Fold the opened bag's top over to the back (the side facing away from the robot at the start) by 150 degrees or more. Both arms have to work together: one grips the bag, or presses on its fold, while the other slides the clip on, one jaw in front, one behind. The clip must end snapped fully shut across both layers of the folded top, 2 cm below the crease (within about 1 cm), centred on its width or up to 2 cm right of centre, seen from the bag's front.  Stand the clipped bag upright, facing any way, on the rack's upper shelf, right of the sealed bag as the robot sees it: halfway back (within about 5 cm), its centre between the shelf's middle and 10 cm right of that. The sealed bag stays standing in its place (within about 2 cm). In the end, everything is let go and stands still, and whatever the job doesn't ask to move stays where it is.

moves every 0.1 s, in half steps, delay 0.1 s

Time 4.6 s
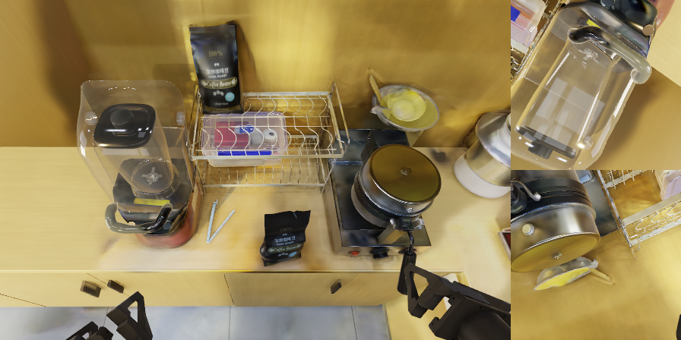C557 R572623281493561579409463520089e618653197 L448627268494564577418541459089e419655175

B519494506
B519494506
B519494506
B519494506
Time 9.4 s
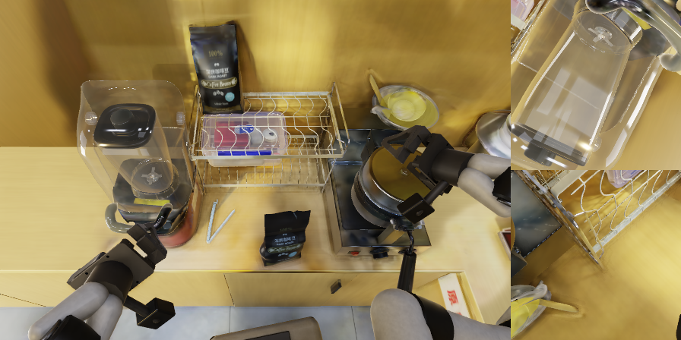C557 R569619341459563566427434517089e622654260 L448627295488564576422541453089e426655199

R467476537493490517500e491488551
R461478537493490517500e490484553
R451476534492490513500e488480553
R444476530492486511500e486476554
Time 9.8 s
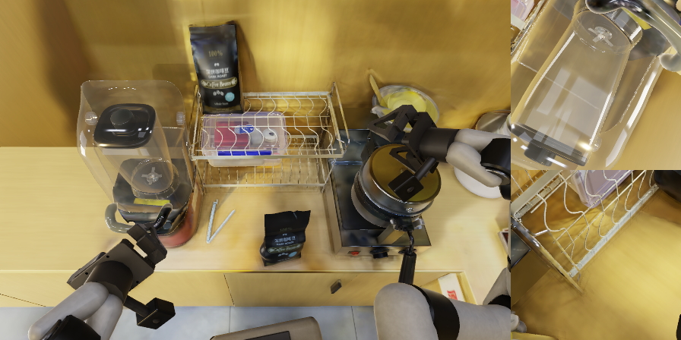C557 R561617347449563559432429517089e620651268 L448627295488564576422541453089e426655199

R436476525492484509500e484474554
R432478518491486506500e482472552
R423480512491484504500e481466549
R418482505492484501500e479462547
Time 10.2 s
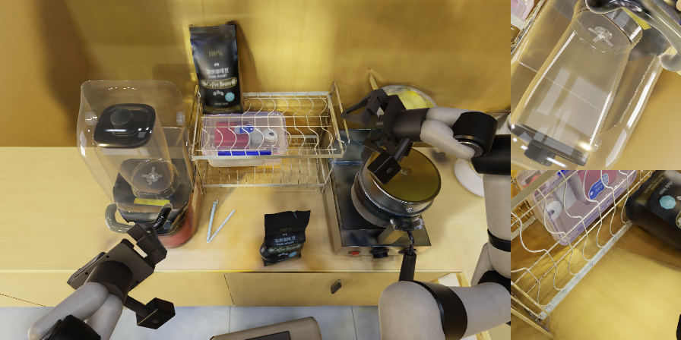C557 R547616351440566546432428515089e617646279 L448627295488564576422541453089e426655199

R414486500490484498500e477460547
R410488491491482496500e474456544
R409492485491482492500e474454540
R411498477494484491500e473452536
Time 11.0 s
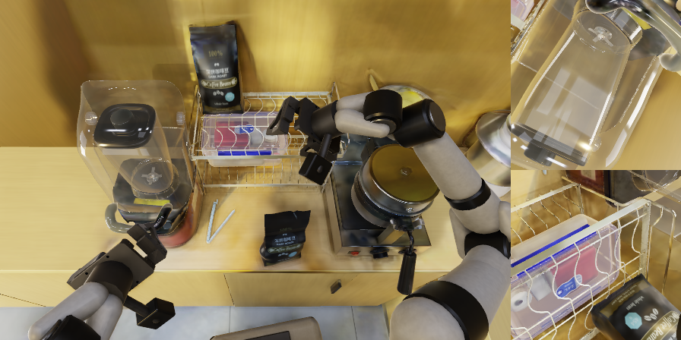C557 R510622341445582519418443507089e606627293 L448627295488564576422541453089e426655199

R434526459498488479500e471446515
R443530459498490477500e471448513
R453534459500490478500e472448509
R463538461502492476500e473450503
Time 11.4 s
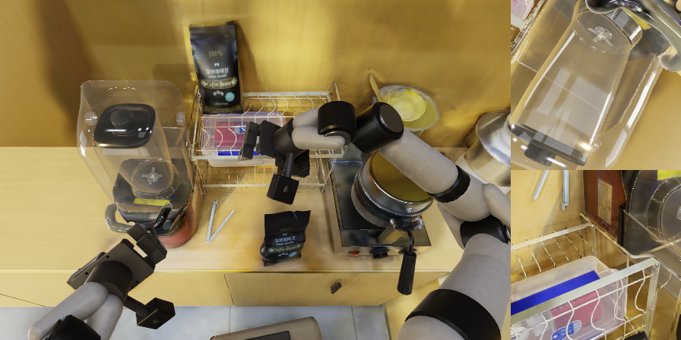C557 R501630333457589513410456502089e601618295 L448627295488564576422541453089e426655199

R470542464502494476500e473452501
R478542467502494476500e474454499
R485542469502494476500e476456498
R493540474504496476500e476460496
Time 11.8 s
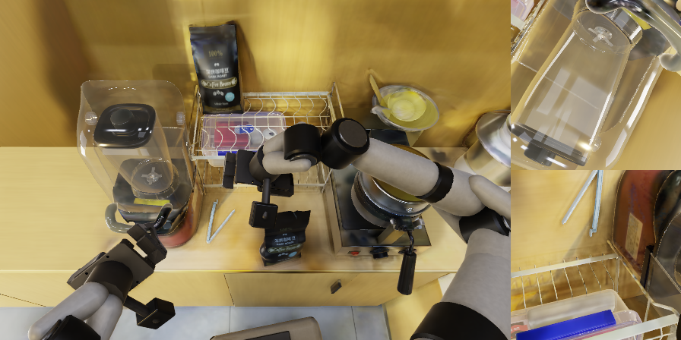C557 R497641325476596511403476497089e596609295 L448627295488564576422541453089e426655199

R498538477506498479500e479462494
R503538482506498479500e481466492
R507534485506498481500e483470493
R508528489505500485500e485472493
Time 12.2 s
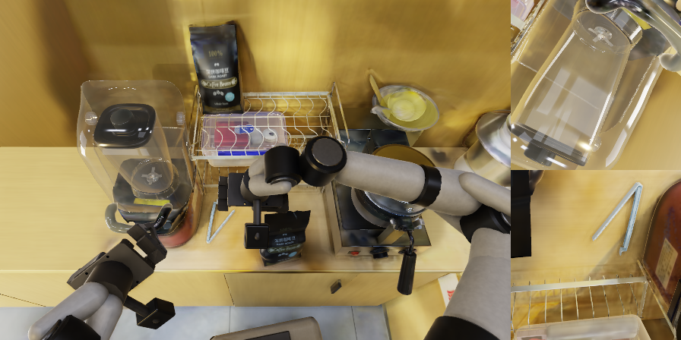C557 R498650320490599513401491495089e593603294 L448627295488564576422541453089e426655199

R510524492505500487500e487476492
R507522495504500489500e489480494
R505516497504500491500e489484496
R504510499503500492500e492488497
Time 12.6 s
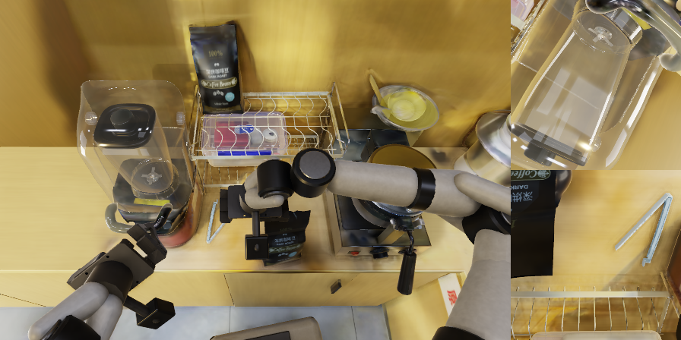C557 R500654319498599514400499494089e591599293 L448627295488564576422541453089e426655199

R502504502e496492497
R501502504e498496498
hold
hold
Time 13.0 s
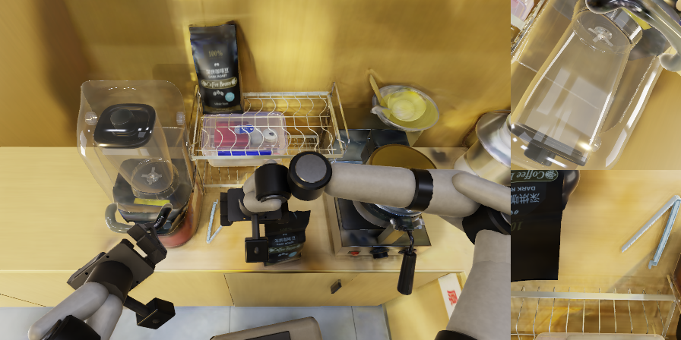C557 R501655319499599515400500494089e590598292 L448627295488564576422541453089e426655199

hold
hold
hold
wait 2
R480522507498512502460 L500512502499506492460
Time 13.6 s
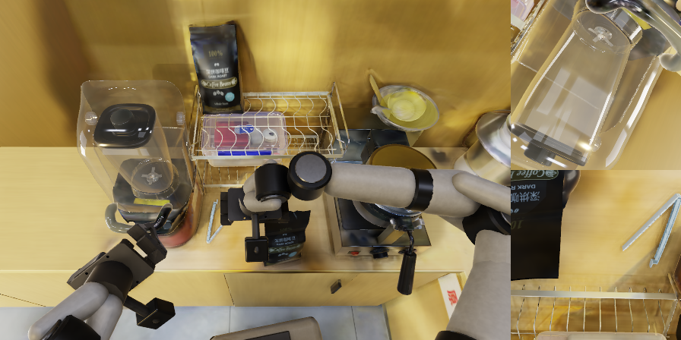C557 R501655319499599515400500495089e589599293 L448627295488564576422541453089e427655198

R463544515496522501460 L497524504501512486460
R459550513494520501460 L495528505501512484461
R455550510491520502472e450502519 L493526503501510482482e513530494
R453554514491524502488e446500518 L495528505501510482500e513530498
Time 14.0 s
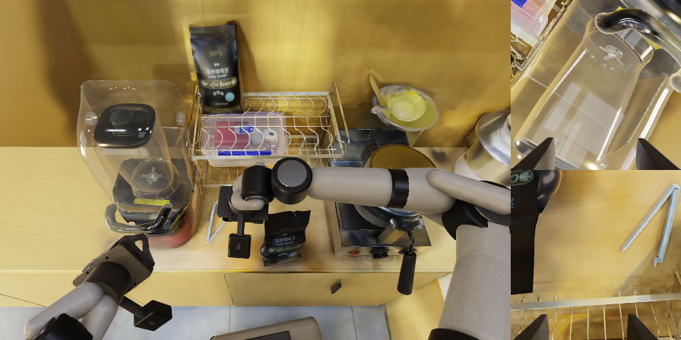C557 R493666324501599512401500514028e581601297 L447634296503566575423550459035e428658197

R459544511494522501500 L495520503503510484500
R452538507495520505500 L497522504503512486500
R451550511493522505500 L495528505501512482500
R460556509489520502500 L493526505501510484500
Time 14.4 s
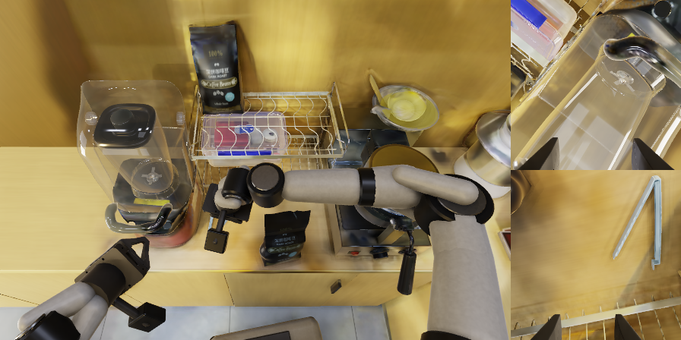C557 R484674327501600509405498530026e571604301 L448638297516564575426558467036e430662196

R458556506492520501500e448526517 L493526503501510484500
R453552512493524503500e443526514 L495528503501512482500
R456550506491522502500 L493526503501510484500e509524504
R458552505491518502500 L495526505501510484500e507524507
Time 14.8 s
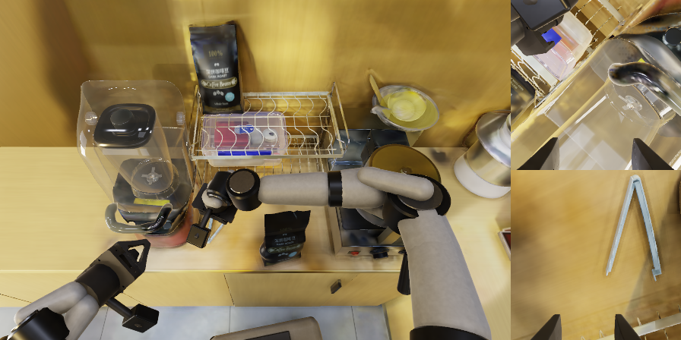C557 R477683331501600506411498545026e562611304 L447644297530561573431567473036e431665196

R462562505491518502500 L493520505505510485500
R466566506491518502500 L493522505503510484500
R477570504493512503500 L493522505503510484500
R485572505496508501500 L495524505501510484500
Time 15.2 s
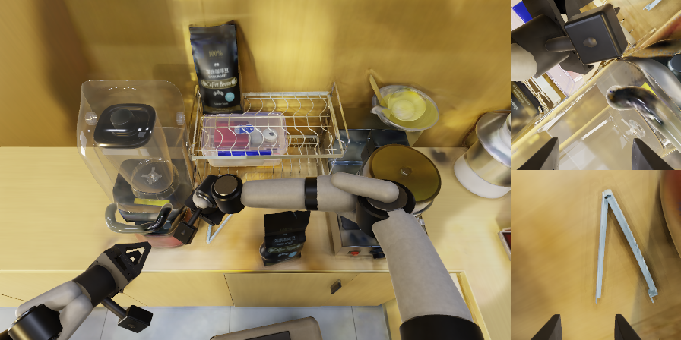C557 R471695334500600503416498554026e555619306 L446649298542557571437574478036e432668197

R493572503496506499500 L495522503501510486500
R494546499 L496512501501506492500e504516511
R496534497 L498510502503506492500e504518513
R498532502 L495508503503504492500
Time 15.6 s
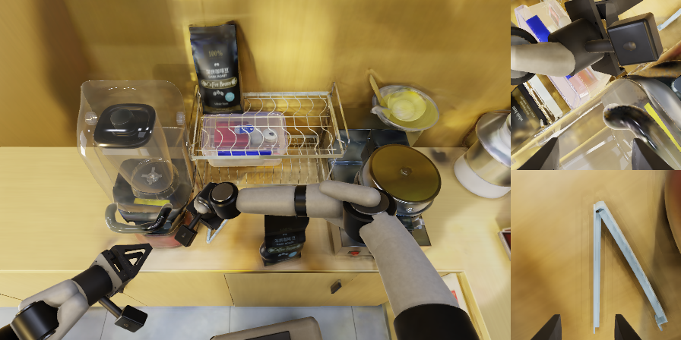C557 R471703335500600502417499556026e552624306 L446652299550553569441579482036e432669198

R504538501 L495510503501504494500
R503534494 L496506501501504494500
R499526496 L498504502501504494500
R497520495 L500504502
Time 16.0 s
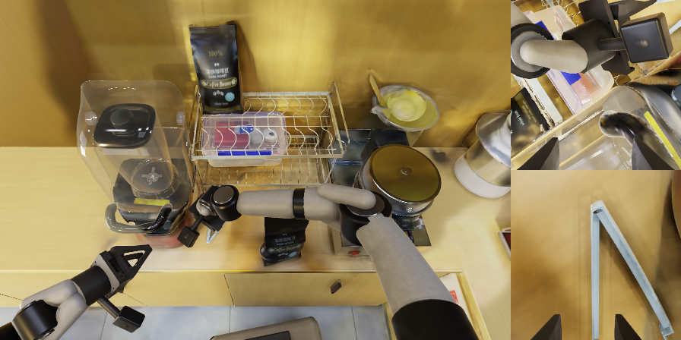C557 R472709336500600502418499557026e551627306 L445654299553551567444581483036e432670199

R499518496 L500504502503502496500
R499518494 L500504502
R499520496 L498502502501502496500
R499520496 L498502502
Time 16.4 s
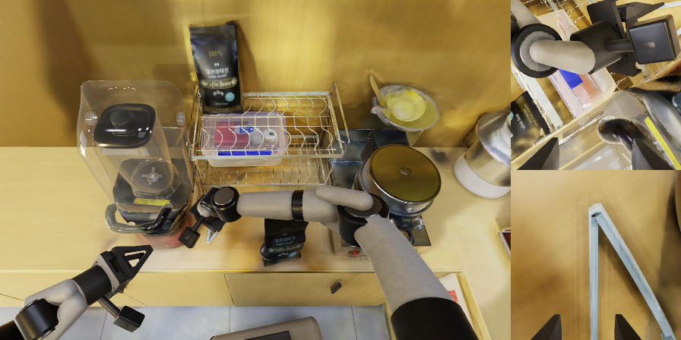C557 R472712337500600502418499557026e551628306 L445656299555550567445582484036e432671200

R499514494 Le502510511
R497506493 Le502510511
R497504493
R497504493
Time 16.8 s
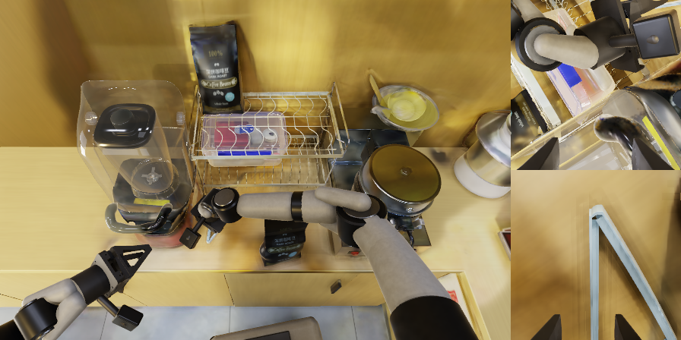C557 R472713337500600502418499557026e551629306 L445656300556549567446583484036e432672200

R499504494
R499504494
R499502496
hold
hold
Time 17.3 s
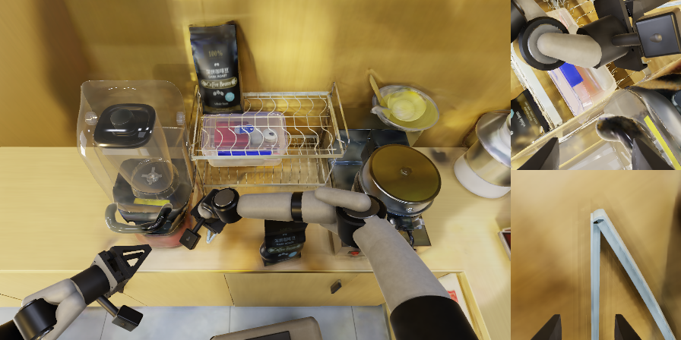C557 R472713336500600501417499556026e551630306 L445655300556549567446583484036e432672200

hold
R500506502
R501510504
R503514507498500502500
R503514507
R503510507
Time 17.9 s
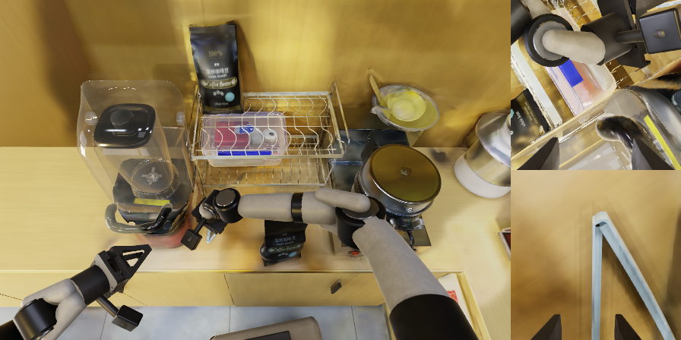C557 R472716337500600500417500556026e551631306 L445655300556549567446583484036e432672200

R501508506
R501510506
R501512506
R501512506
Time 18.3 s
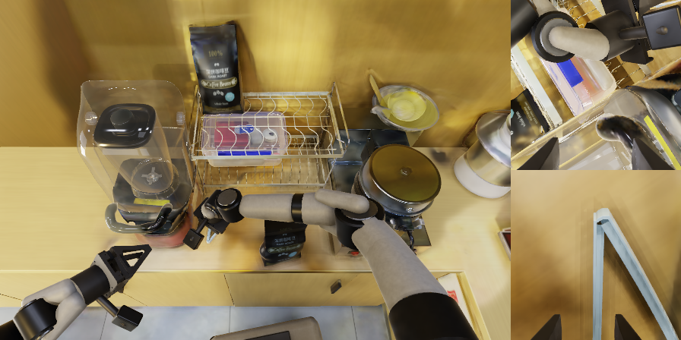C557 R473718338500600500417500556026e551632306 L445655300556549567446583484036e432672200

R499508506
R499508504
R499510504
R499512504500502500500
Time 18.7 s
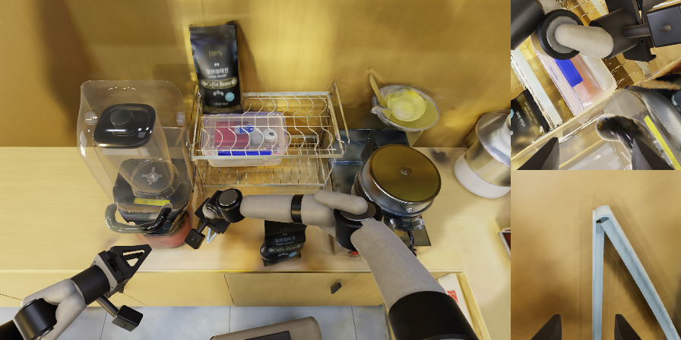C557 R473720339499600500417499556026e550634306 L445655300556549567446583484036e432672200

R501514504
R499508504
R499510504
R498512502
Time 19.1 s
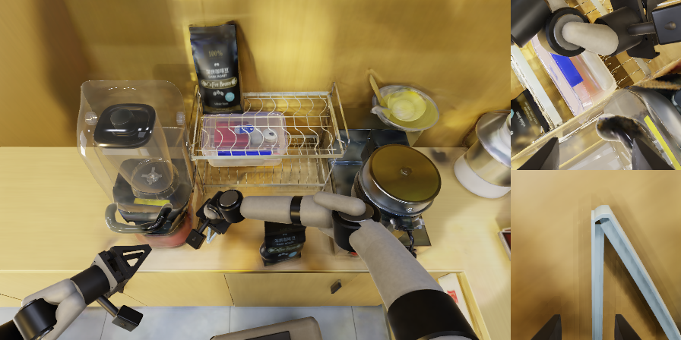C557 R474723339500600500417500556026e550635306 L445655300556549567446583484036e432672200

R498514500
R498514500
R498510500
R500510500
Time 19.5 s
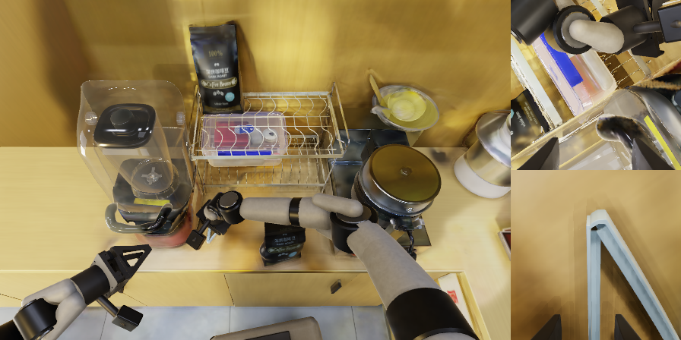C557 R473725339499600500418499557026e549637306 L445655300556549567446583484036e432672200

R500510500
R500512500
R500512500
R498512500
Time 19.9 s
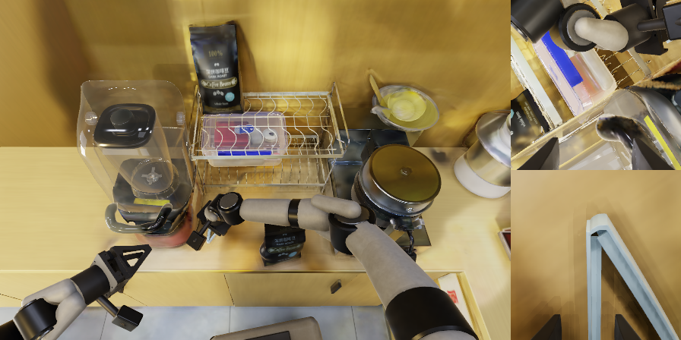C557 R473727339499600500418499557026e549638305 L445655300556549567446583484036e432672200

R500512500
R500512500
R500512500
R500510498
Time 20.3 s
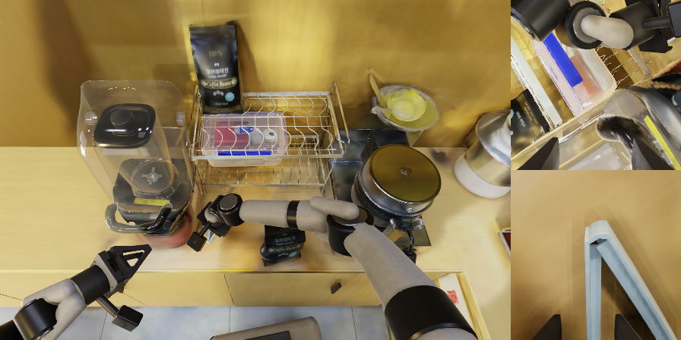C557 R473729339499600500418499557027e548639305 L445655300556549567446583484036e432672200

R500500500
hold
R500498498
R500498498
R502496498
R500496498
hold
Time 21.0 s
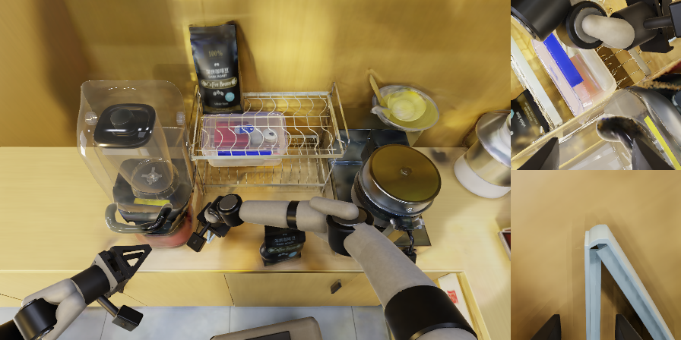C557 R473729339499600500417499556027e548639305 L445655300556549567446583484036e432672200

R504498501
R504498503
R504496501500502498474
R502494500500502498474
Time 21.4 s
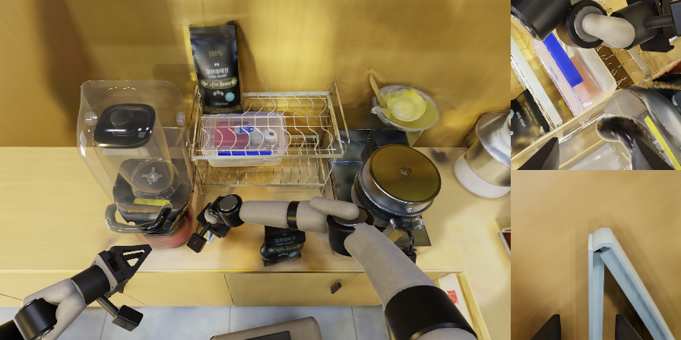C557 R473729339499600500417499556014e548639305 L445655300556549567446583484036e432672200

R502494498500502498487
R500496498
hold
hold
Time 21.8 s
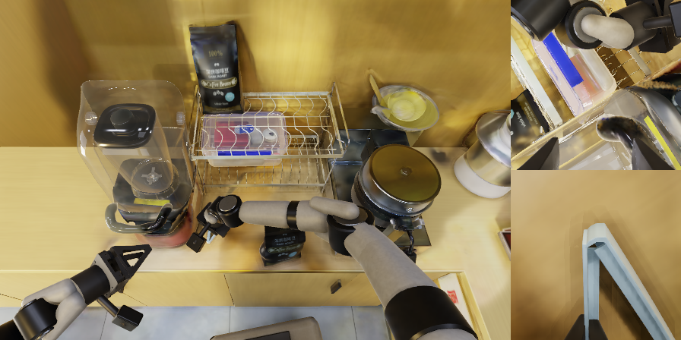C557 R473728339500600501418499557001e549638305 L445655300556549567446583484036e432672201

hold
R501474482 L498512502501506494500
R501452464 L497524504500510488500
R500454467500500500500 L493518505500506488500
R506452481500512500500 L495518505502508488500
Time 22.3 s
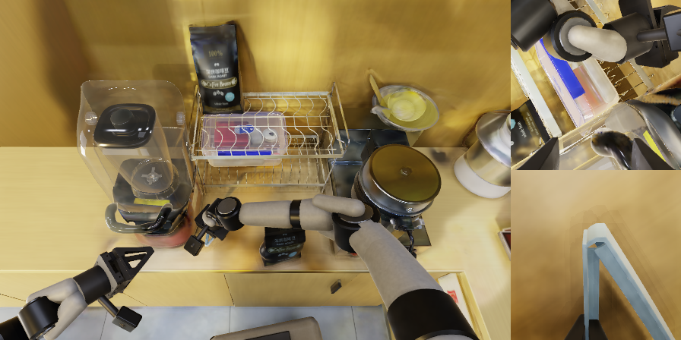C557 R472720333498600501419498558001e551633306 L446659300563545563451586488036e432673202

R515446484498524498500 L497526506503510486500
R511436486498528498500 L493534507501510484500
R506434489500528500500 L493528507503512484500
R504438491500530500500 L493528507501512482500
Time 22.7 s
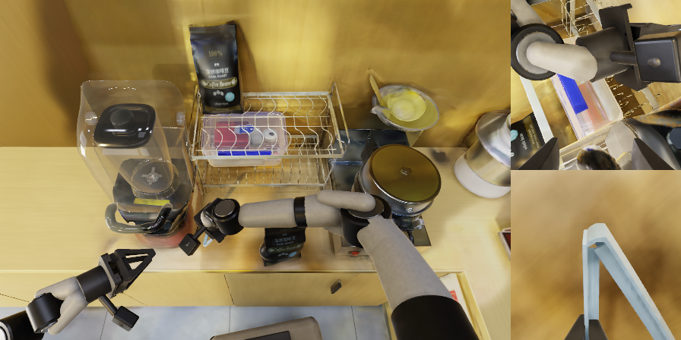C557 R474711330500600501430499571001e553629306 L445665300572538558459591492036e431674205

R504444489500528500500 L495528507501510484500
R503456482500528500500 L493530507501510484500
R502462480500528502500 L493528507503512484500
R502472478500530502500 L492528509503512482500
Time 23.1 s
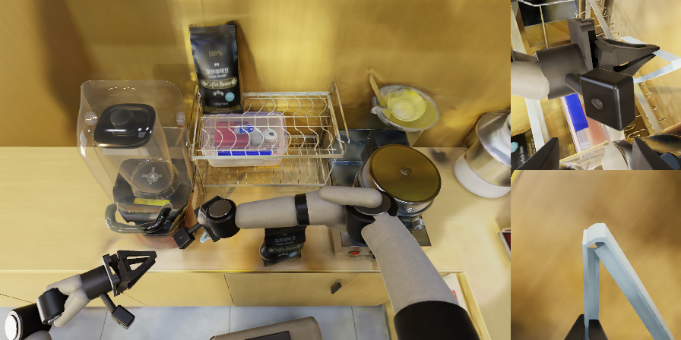C557 R476701326501600500448500586001e554625307 L445673301582527551472596496036e429674210

R500478478500528502500 L492528509503510484500
R497484475500528502500 L493530505501512484500
R493484470500528502500 L493530505499514484500
R492486468499528504500 L493534505499514484500
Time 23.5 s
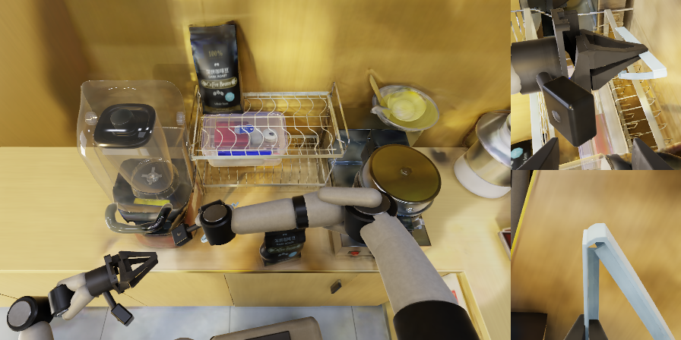C557 R478698322502600501468500595001e553626307 L444679302588515544483599499036e425672214

R494486468499528504500 L491532504501512484500
R496486469500528502500 L495526507501512484500
R493492470502526502500 L500532510496506487500
R496496491504516501500 L499532506499504492500
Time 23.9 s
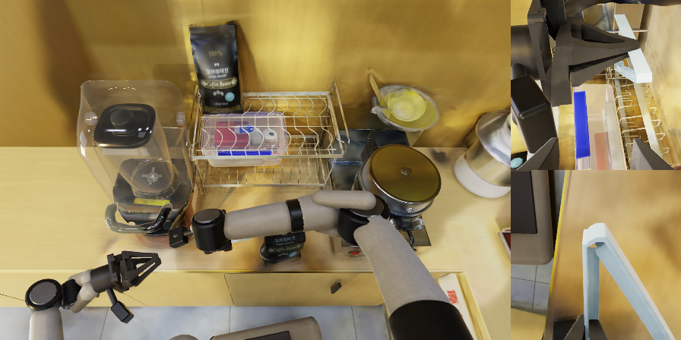C557 R478696315501600498483502599001e550628306 L444684304592508539492600498036e423672218

R497494506504508501500 L494518501505506497500
R496494499504514501500 L507524505503510494500
R501496486504526501500 L524538513502512490500
R501494486504530503500 L538538515502510490500
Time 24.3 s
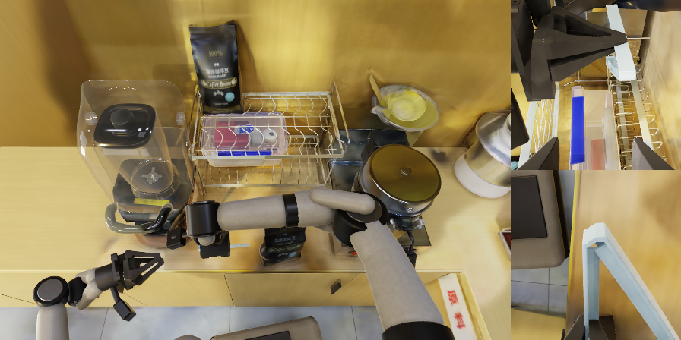C557 R478695312501600498496502600001e548622303 L447689305594502533498600499036e421679220

R499488486504526503500e489430459 L536522515503504494500
R499486494506522501500e485410450 L532508514
R500484508508514500500 L517508509
R494488511506506503500 L515506507e509524506
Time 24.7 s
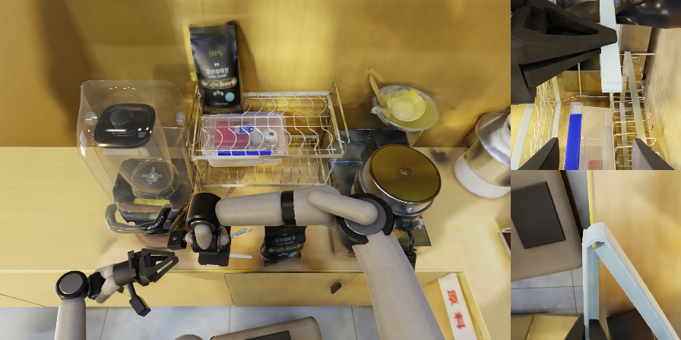C557 R478692309500600499508501600001e546615298 L453690307595500532500600500036e422683222

R499500508 L515506509e511526506
R499504506e492474478 L515506509
R499504506e487466471 L511506508
R499496508 L511506506
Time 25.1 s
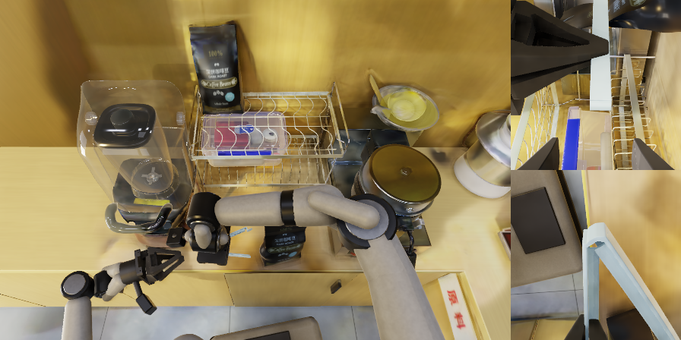C557 R479693310501600500509500600001e545611296 L456691308595500532500600500036e423685222

R491498502 L513504507
R498504500 L513506507
R498504500e490482480 L509506506
Re490482480 L504504503
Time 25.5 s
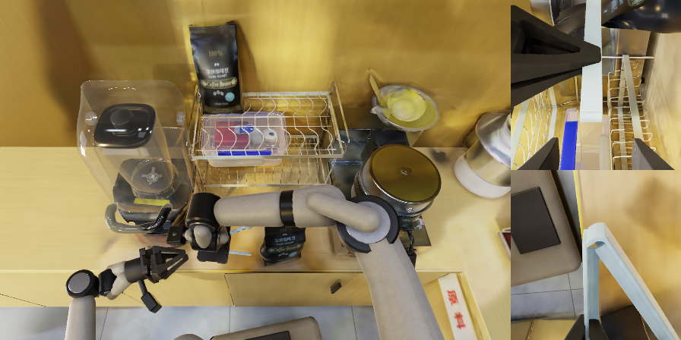C557 R478692310500600500509500600001e544609294 L459691309595500532500600500036e423686222

Le504512503
Le504512503
hold
L496502501
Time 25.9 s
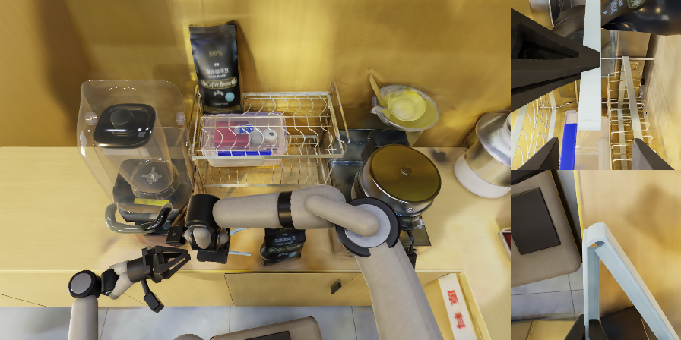C557 R478692310500600500509500600001e544607293 L459692309595500532500600500036e424687223

L496502501
hold
hold
hold
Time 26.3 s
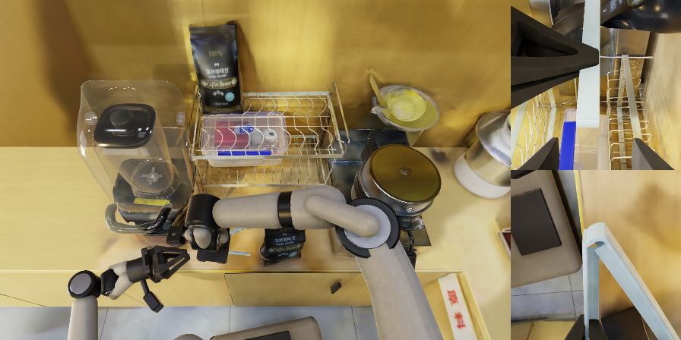C557 R478692310500600500509500600001e544607293 L459691310595500532500600500036e424687223

hold
L511500506
L522498512
L526498513
L517500505
L513500505
L515500507500498502500
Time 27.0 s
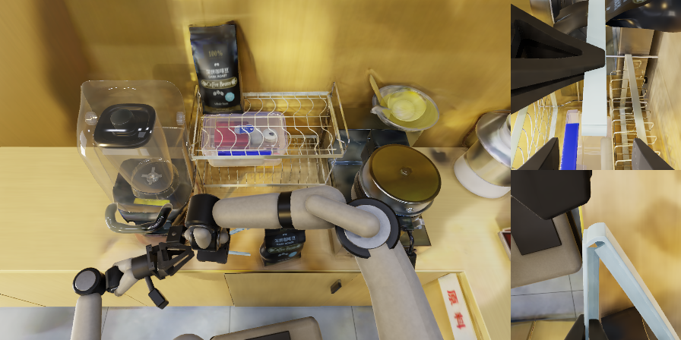C557 R478692310500600500509500600001e544607293 L462691311595499533500600501036e424687223

L517500507
L515502505
L515504505
L515504505
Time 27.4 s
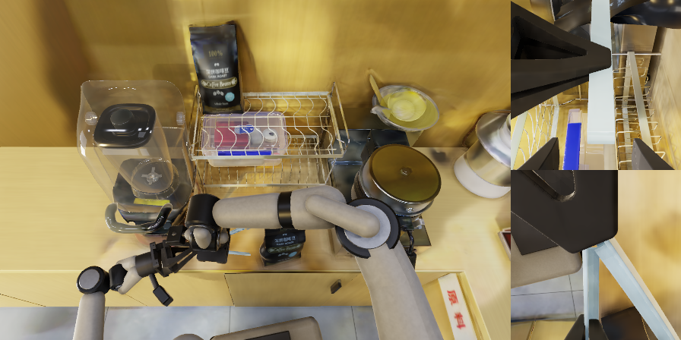C557 R478692310500600500509500600001e544607293 L465690313594499534500600501036e424687223

L510502502
L506502501
L504502501
L504504501
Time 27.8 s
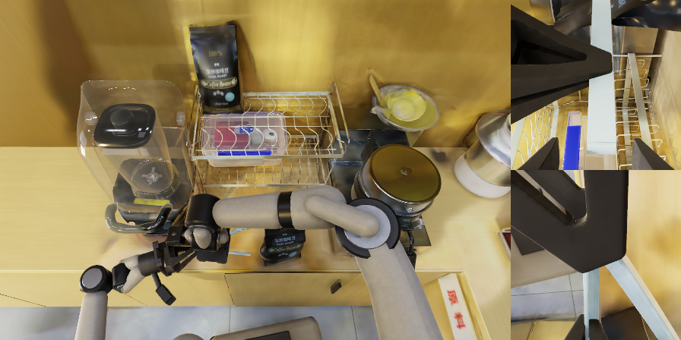C557 R478692310500600500509500600001e544607293 L466690313594500533500600501036e424687223

L504504501
L502504500
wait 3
L505502497
L509502496
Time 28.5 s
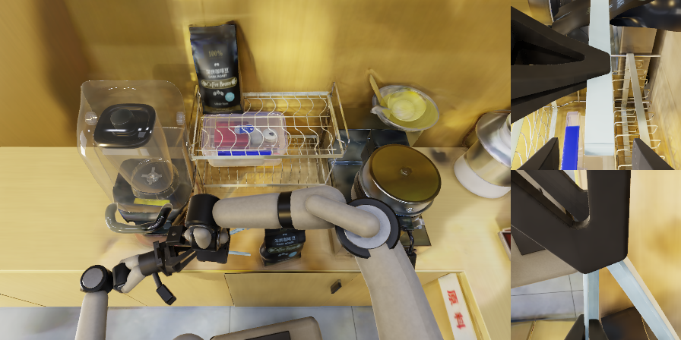C557 R478692310500600500509500600001e544607293 L467690313594500533500600501036e424687223

L507502497
L502506498
L498506500
L498506500
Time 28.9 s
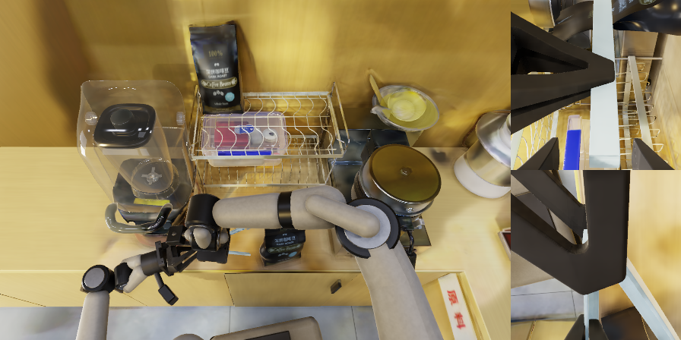C557 R478692310500600500509500600001e544607293 L467690313594500533500600501036e424686223

L498504500
L498504498
L500504498
L500504500
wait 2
L500502500500500500465
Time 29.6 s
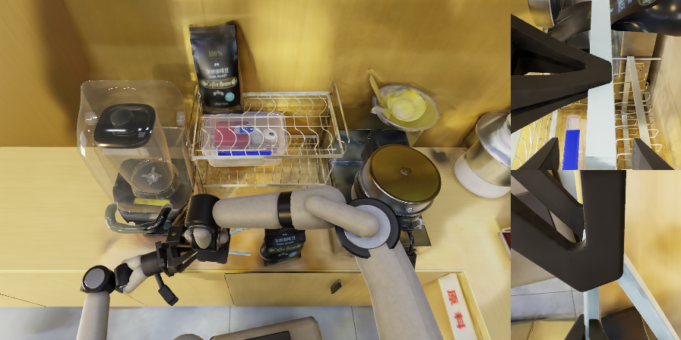C557 R478692310500600500509500600001e544607293 L467690313594500533500600501029e424687223

L500502500500500500465
L500502500500500500479
L500498500500500498489
L500500500500500498489
